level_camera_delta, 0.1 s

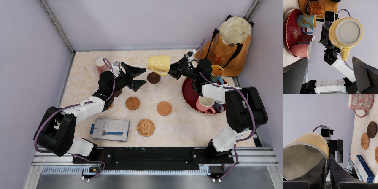R 96 620 500, -85 -1 52, 0 100 2, 7. L -16 614 449, 77 6 63, 3 -100 6, 86. Camera 855, -3 87 49, 100 4 0

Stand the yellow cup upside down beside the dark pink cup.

R497508493499499501493 L501480506507499497501
